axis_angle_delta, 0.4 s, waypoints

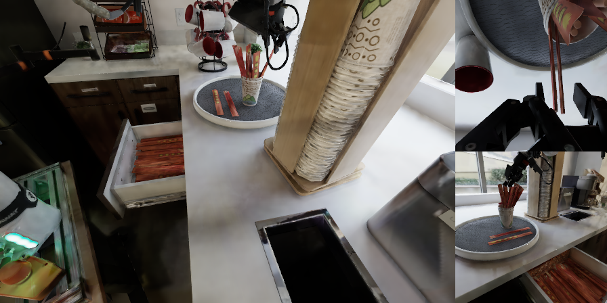R 834 -49 250, 51 22 -83, -8 97 21, 35. Camera 282 -508 416, 46 57 -68, 79 -62 1

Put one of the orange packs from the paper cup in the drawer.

position: 0.8 0.0 -0.2; rotation: -0.91 -0.21 -0.36 1.7; gripper: 3.4
